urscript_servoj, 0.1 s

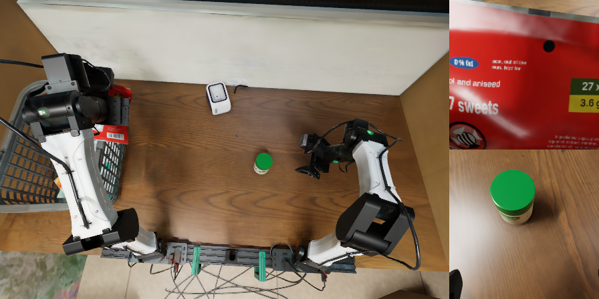R joints -16 102 81 -71 -41 -92, 335 -235 164, 16 62 -76, 97 -24 0, 97. L joints 17 98 132 -89 0 14, 349 352 390, 54 17 -82, 8 -99 -15, 79. Camera 26 36 908, 40 0 -92, 6 -100 2
servoj([-0.2852, 1.7802, 1.4208, -1.2433, -0.7070, -1.6048]) # right
rq_move(1) # right
servoj([0.2898, 1.7064, 2.2965, -1.5570, 0.0057, 0.2502]) # left
rq_move(47) # left

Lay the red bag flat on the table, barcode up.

rq_move(2) # right
servoj([0.2304, 1.6446, 2.2083, -1.5274, 0.0070, 0.1772]) # left
rq_move(61) # left
